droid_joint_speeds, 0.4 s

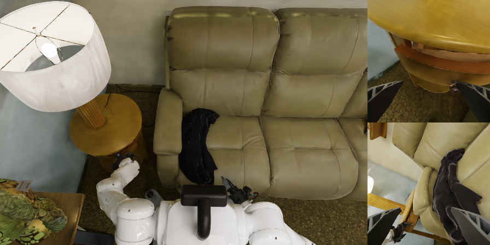R joints -111 -46 50 -79 97 -21 42, 289 -165 68, 85 51 -14, 13 -45 -88, 85. L joints 59 -53 -12 -40 -113 -13 27, 441 479 -58, 49 46 -74, 69 -73 0, 85. Camera -82 42 1336, 50 2 -86, 4 -100 -1

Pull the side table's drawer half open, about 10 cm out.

[0.00, 0.00, 0.00, 0.00, 0.00, 0.00, 0.00, 0.00, 0.11, 0.14, 0.02, -0.38, 0.03, -0.18, 0.18, 0.01]
